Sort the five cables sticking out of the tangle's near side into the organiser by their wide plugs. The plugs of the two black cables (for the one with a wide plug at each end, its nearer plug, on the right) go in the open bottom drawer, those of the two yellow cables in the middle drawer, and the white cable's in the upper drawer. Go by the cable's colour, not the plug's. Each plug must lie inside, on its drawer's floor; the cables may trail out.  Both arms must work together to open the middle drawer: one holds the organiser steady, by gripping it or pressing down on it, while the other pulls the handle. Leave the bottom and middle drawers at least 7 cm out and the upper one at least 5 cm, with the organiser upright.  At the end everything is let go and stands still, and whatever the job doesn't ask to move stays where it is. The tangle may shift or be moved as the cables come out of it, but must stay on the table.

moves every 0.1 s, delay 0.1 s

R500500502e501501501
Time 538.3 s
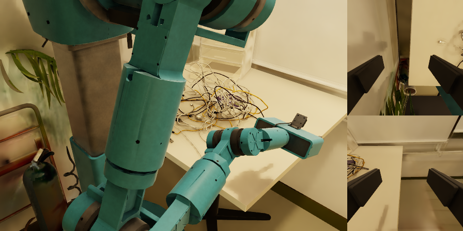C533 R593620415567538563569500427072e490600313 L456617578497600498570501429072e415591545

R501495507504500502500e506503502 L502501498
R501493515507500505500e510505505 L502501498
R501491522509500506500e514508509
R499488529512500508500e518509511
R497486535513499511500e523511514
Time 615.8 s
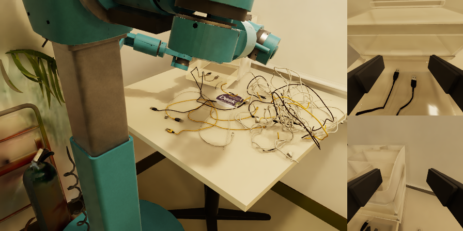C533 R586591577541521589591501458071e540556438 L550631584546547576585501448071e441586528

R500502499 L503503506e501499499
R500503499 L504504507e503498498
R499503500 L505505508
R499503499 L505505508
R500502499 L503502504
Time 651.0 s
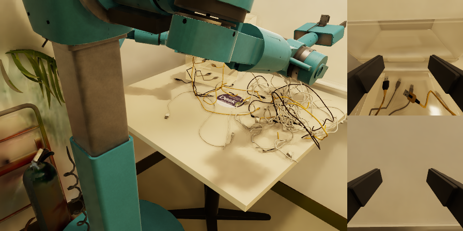C533 R656575536574485566565489425071e564563423 L552615586546546576585502447071e441583532

L505505507
L503502504
hold
L500499500500500499460
L500499500500500499460
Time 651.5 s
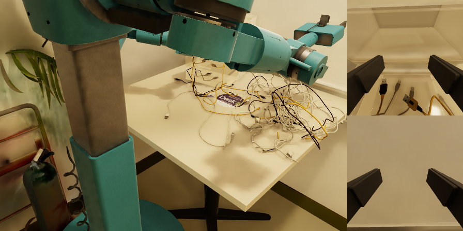C533 R656575536574485566565489425071e564563423 L553617588546546576585502447067e442582532

L500500500500500500460
L500500500500500500460
L500500500500500500460
L496500495
L493500490
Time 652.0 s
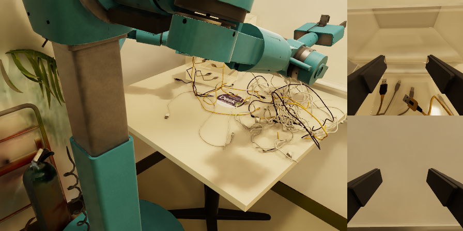C533 R656575536574485566565489425071e564563423 L553617587546546576585502447064e442583531

L493500488
L493501488
L493501488
L493500489
L494500490
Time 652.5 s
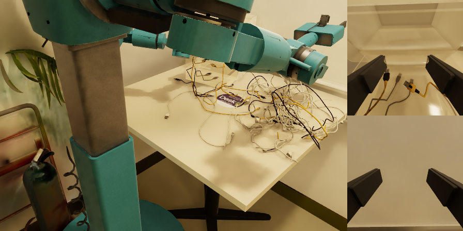C533 R656575536574485566565489425071e564563423 L549617581546546576585502447064e438587529

L494500490
L493501489
L493501488e494510488
L493500488e494510487
L493500488
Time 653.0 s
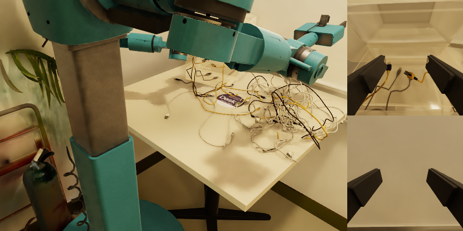C533 R656575536574485566565489425071e564563423 L545617575546546576585502447064e435591526

L493501488
L494501490
L494500490
L493500488
L493500488
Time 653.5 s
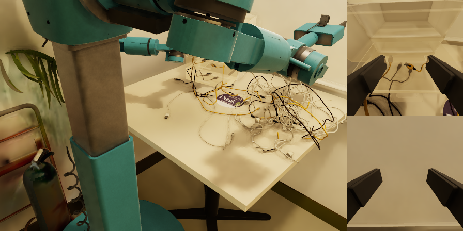C533 R656575536574485566565489425071e564563423 L541617569546546576585501447064e433594522

L493500488
L493501489e494508486
L493500488e494508485
L494501489
L498501495500500500514
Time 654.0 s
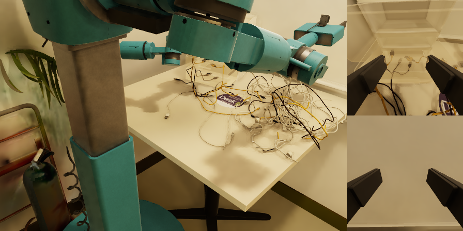C533 R656575536574485566565489425071e564563423 L537617563546546576585501447064e430598518

L499500499500500500509
L500500500500500500506
hold
hold
hold
L498495498500500500492
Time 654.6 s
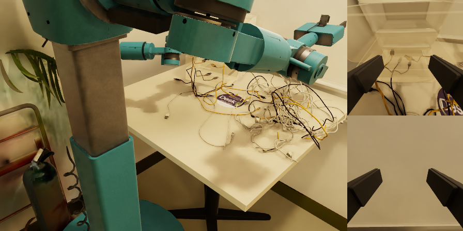C533 R656575536574485566565489425071e564563423 L537617562546546576585501447073e430598517

L497490495500500500492
L497488494
L497488494
L498493496
L500492499500500500483
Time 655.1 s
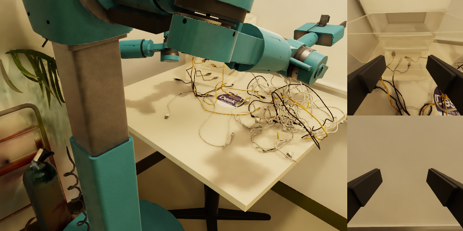C533 R656575536574485566565489425071e564563423 L536612560547546576585501447065e430598516

L500488500500500500483
L500490500500500500493e502500495
L500490500500500500482e503499495
L500488500499500500483
L501490500500500500493
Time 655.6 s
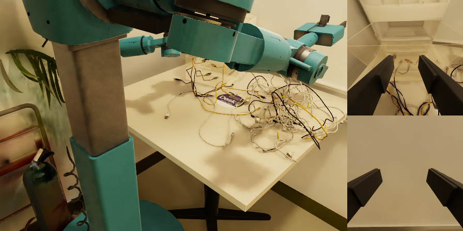C533 R656575536574485566565489425071e564563423 L535606559546546576585501447037e431598515

L501495500
hold
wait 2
L500501500500501501500e500500501
L499503499499503505500e501499503
L497505498499506511500e502497506
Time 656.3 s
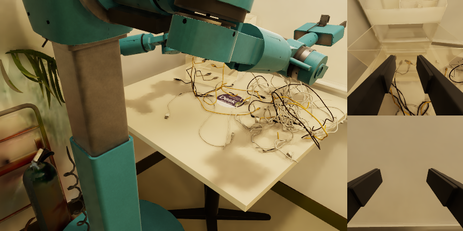C533 R656575536574485566565489425071e564563423 L536605559546547575584503446033e432597515

L496506497499509515500e503495510
L496506494499512517500e503494512
L496505491499516518500e503494513
L495506489499518519500e503493513
L494505488500519519500e504492513
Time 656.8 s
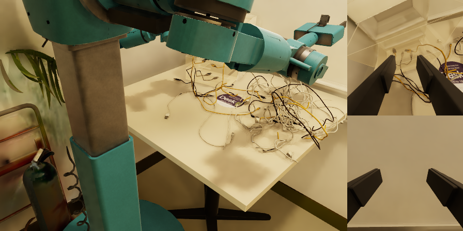C533 R656575536574485566565489425071e564563423 L533609556544564563564526428033e434594520

L495503486500520518500e504492513
L495501486500519516500e504492512
L495500487500517513500e503494510
L496500490500514509500e501496508
L497499495500508505500e500498505
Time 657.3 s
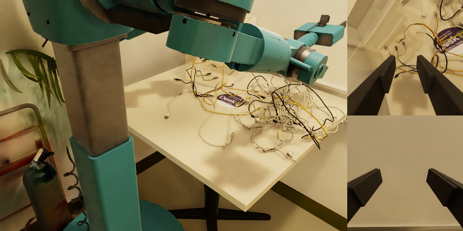C533 R656575536574485566565489425071e564563423 L530611548542578548525540412033e436591526

L499500498e500499502
hold
hold
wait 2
L500501499500501500500e499500501
L499504495500504503500e499500501
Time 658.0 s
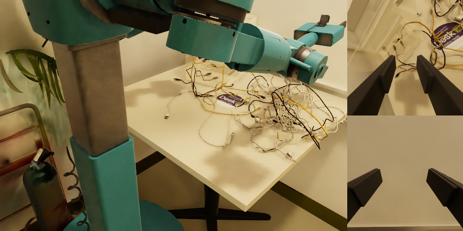C533 R656575536574485566565489425071e564563423 L529611547541579546520541411033e436590527

L497509490500509506500e499500501
L497513486500513508500e497501502
L495517481500517510500e498500503
L493520477500520511500e497500504
L491522475499522513500e497500504
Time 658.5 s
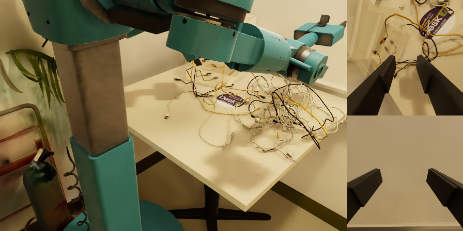C533 R656575536574485566565489425071e564563423 L528617540539585536491542410033e435590529

L488522472499525514500e498500503
L485523469499528513500e496501504
L483523468498529513500e496501505
L481522467497530513500e497500504
L479520467496531511500e496500504
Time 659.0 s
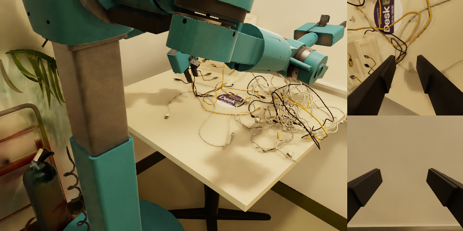C533 R656575536574485566565489425071e564563423 L520630522528595515436530429033e434590531

L476519468496530510500e496501505
L475517469495529510500e497500504
L475514470494529509500e498500504
L475512472494527507500e497500504
L475510475494525506500e497500504
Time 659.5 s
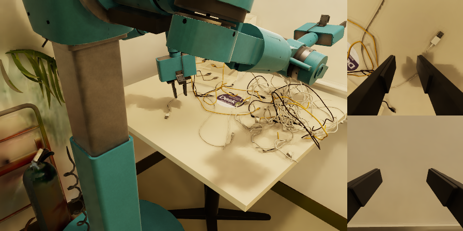C533 R656575536574485566565489425071e564563423 L507640505512599493403510476033e432590533

L477507478494522505500e498500503
L481505482495518504500e498500503
L484504486496515503500e499500502
L488503490497511502500e498500502
L493501495498505501500e499500501
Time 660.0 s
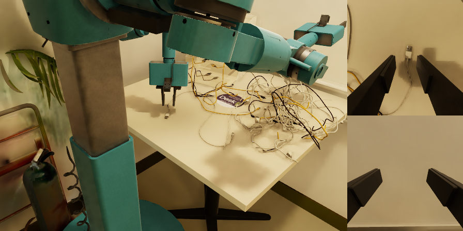C533 R656575536574485566565489425071e564563423 L496643494498598482401501512033e431590534

L497500498e499500501
hold
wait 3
L500506500501502500500
L500512499502504500500
L500514499503505500500e497512480
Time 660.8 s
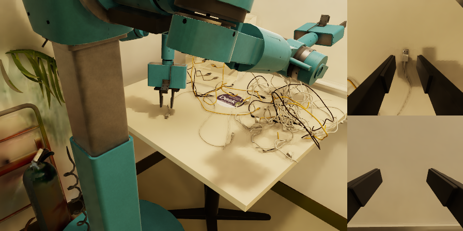C533 R656575536574485566565489425071e564563423 L495645494497598482401500517033e431591534

L500514499503505499500e495515475
L500514495502504499500
L500513498502503500500
L500510499501502500500e496510481
L500508499e495513476
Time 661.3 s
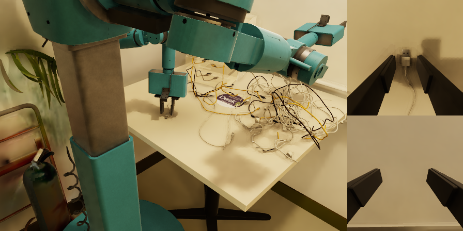C533 R656575536574485566565489425071e564563423 L495652494497599487403500525033e429595527

L500507496
L500505499
L500502500500501500467e498505490
L500501500500501500467e498504490
L500500498500500500480
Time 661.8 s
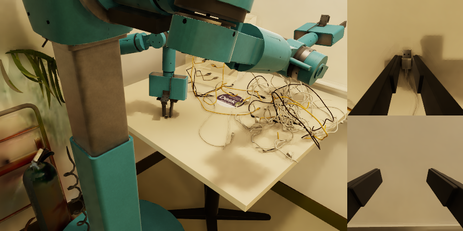C533 R656575536574485566565489425071e564563423 L495654493497599487404500527017e428598520

L500500500500500500487
L500500499500500500487
L499500500500500500487
L500494500
L500488500
L500487500
L501486500e503501489
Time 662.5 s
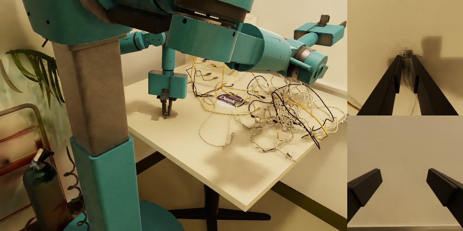C533 R656575536574485566565489425071e564563423 L495652493496599487404500527013e428599519

L501490500e502503488
L500491498
L500487499
L501486500
L501486500
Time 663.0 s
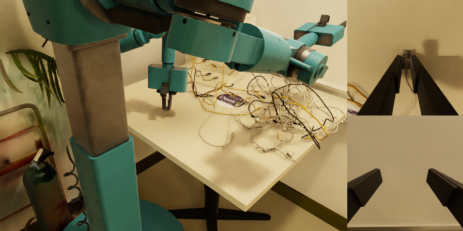C533 R656575536574485566565489425071e564563423 L495645493496599487404500527013e430598516

L500491500
L500497500
hold
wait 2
L501499501500499500490e501499500
L504498505501496500490e503498502
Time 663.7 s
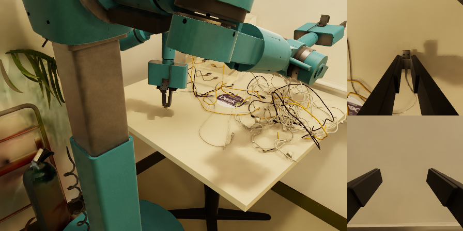C533 R656575536574485566565489425071e564563423 L495642493496599487403500526014e432597516

L508497511502492500490e505495505
L512496516503488500490e508492508
L515494520504484500490e510490510
L518491524504482500490e512487512
L520489528505480500490e514484514
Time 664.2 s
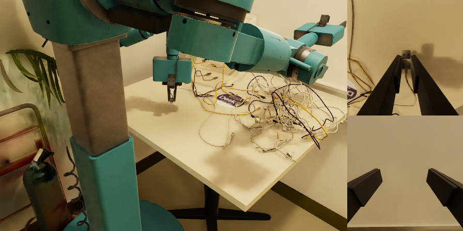C533 R656575536574485566565489425071e564563423 L501639501498600492400499503014e435594520

L522487532505477500490e515483515
L524485534505474499490e515481515
L525482535505473498490e515479516
L525479537505472497490e515477517
L525477538505471496490e515476516
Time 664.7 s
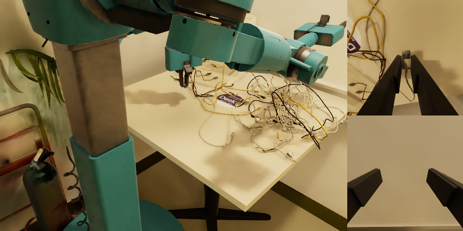C533 R656575536574485566565489425071e564563423 L513631519502600502411503455014e443583528

L525476538504471496490e515475515
L524474538503471496490e515473515
L522472538503471495490e514473515
L521471535503471494490e512474513
L519471533503473494490e512474512
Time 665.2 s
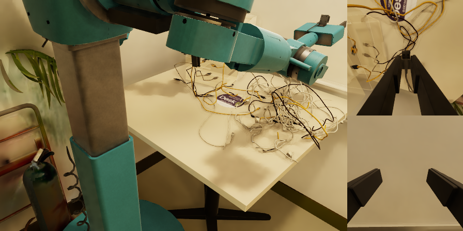C533 R656575536574485566565489425071e564563423 L526618539508599511452514414014e451570536

L518471531502475494490e511474511
L516472529501476494490e509475510
L513474526501478494490e508477508
L511476522501481495490e507480506
L509479518500484496490e506482505
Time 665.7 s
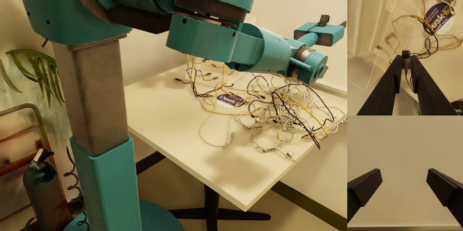C533 R656575536574485566565489425071e564563423 L534603555512598519498519402014e456557542

L507483514500488496490e504486504
L505488510500492497490e502491503
L503493506500495498490e501494502
L501497502e501498501
hold
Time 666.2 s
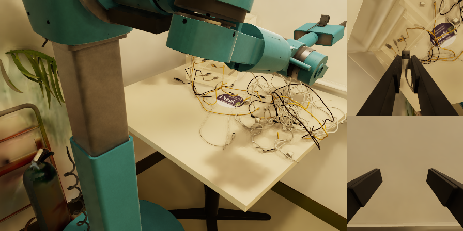C533 R656575536574485566565489425071e564563423 L537596560514597521517519403014e457551543

hold
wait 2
L501501502500498500490e501499500
L505501506500493498490e502497500
L509500511500487496490e502494500
L511500516500481494490e503492500
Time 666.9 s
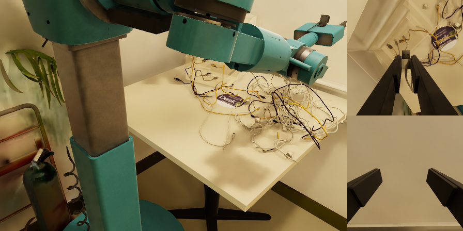C533 R656575536574485566565489425071e564563423 L538597563514596522526518405014e458550543

L513500520500478493490e504491500
L514500522500476492490e504489500
L513500523500475491490e504489500
L512500524499476491490e504489500
L510499523499478491490e504489500
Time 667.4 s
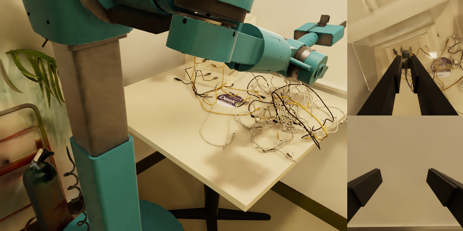C533 R656575536574485566565489425071e564563423 L546597574518594529568510427014e460545543

L508498519500482493490e503491500
L506499514500487495490e503493499
L503499508500492497490e501497500
L501500503e500499501
hold
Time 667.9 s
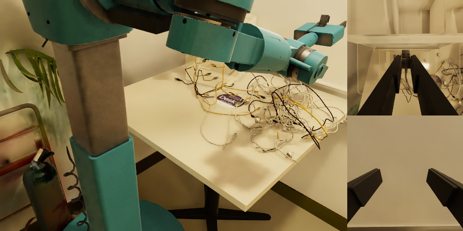C533 R656575536574485566565489425071e564563423 L549597582520592534585501447014e461541543

hold
hold
hold
L500506500
L499512500
L499514499
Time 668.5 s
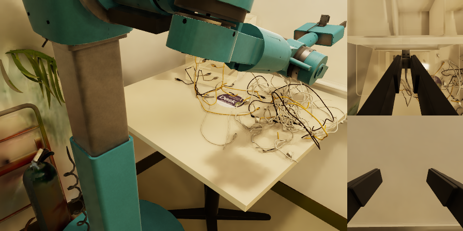C533 R656575536574485566565489425071e564563423 L549598582520592534585501447014e461541543

L500514499
L499514500
L499514499e496504506
L499513499e496502506
L498512502
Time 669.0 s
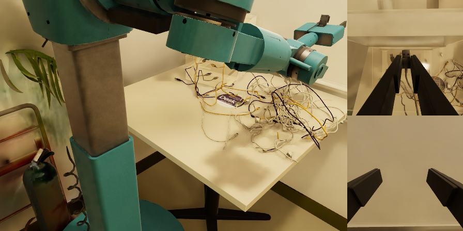C533 R656575536574485566565489425071e564563423 L549605582520592534585501447014e460544543

L499513500
L499514499
L499514500
L499514500
L500512499
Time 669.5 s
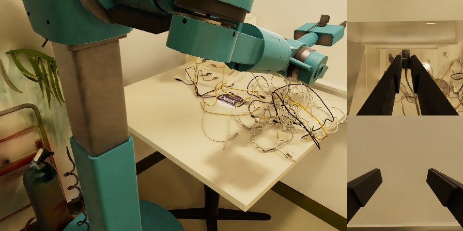C533 R656575536574485566565489425071e564563423 L549612582520592534585501447014e459547543

L500509499
L499508500
L499505500500500500519
L500501500500500500519
L500500500500500500512
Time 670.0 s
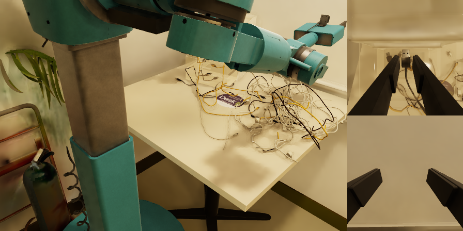C533 R656575536574485566565489425071e564563423 L549616582520592534585501447026e459548542

hold
hold
hold
L500494500500500500507
L500488500500500500507
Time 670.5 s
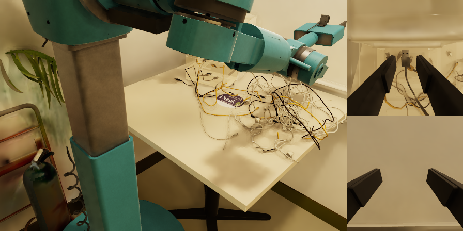C533 R656575536574485566565489425071e564563423 L549616581520592534585501447034e459548542

L500486501
L501486501
L501486500
L500491500
L500492500500501500517
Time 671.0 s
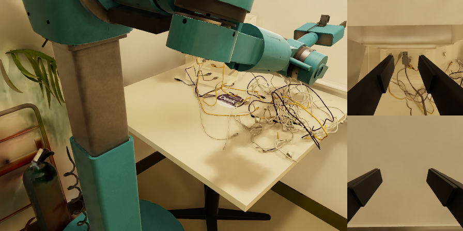C533 R656575536574485566565489425071e564563423 L549609581520592534585501447038e460546543

L500488500500500500517
L500486501500500499506
L500486501
L500492500
L501491500500500500516
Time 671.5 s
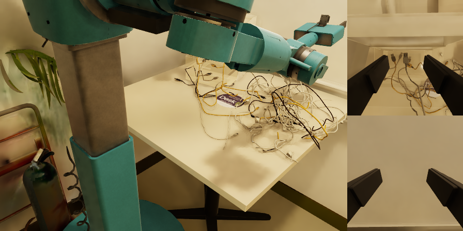C533 R656575536574485566565489425071e564563423 L549603582521592534585501447055e459544545

L500488500500500500516
L500486500500500500506
L501486500e501489503
L501491500
L500497501
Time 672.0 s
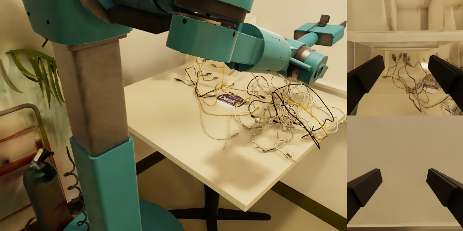C533 R656575536574485566565489425071e564563423 L549597581521592534585501447071e460541546

hold
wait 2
L499499497e500503499
L498498488502502501500e499510497
L496497476505503501500e498520494
L493494468506503499500e496528491
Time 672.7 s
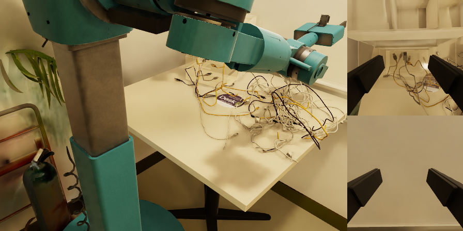C533 R656575536574485566565489425071e564563423 L548595578520591536584503446071e459543545

L489491464505502498500e494533488
L484488465505501497500e493533486
L482487467504500495500e492532486
L480488472502498495500e492528487
L482490480501498495500e494521489
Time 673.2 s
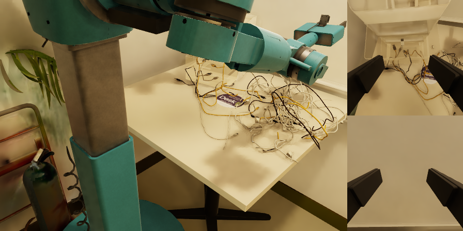C533 R656575536574485566565489425071e564563423 L540588560525586545584504446071e456559539

L489495488500499497500e495513494
L496500495e499504497
hold
hold
hold
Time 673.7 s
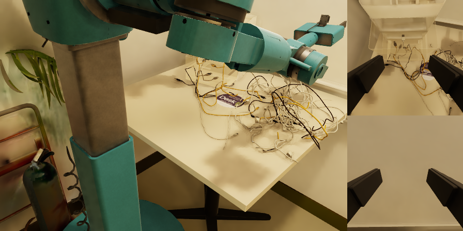C533 R656575536574485566565489425071e564563423 L536586556528584546585501447071e455564536

hold
hold
hold
hold
hold
